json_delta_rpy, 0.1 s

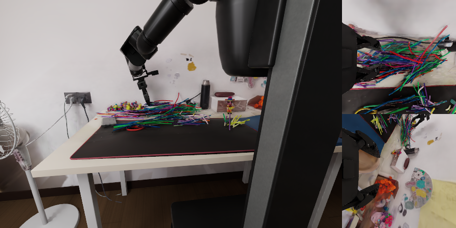R 274 -446 238, 75 29 -59, 39 -92 4, 92. L 521 393 60, -1 -29 -96, -100 -1 2, 48. Camera -512 370 291, 95 -12 -29, -13 -99 0

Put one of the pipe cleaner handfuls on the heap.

{"left": {"grip": 0.77}}
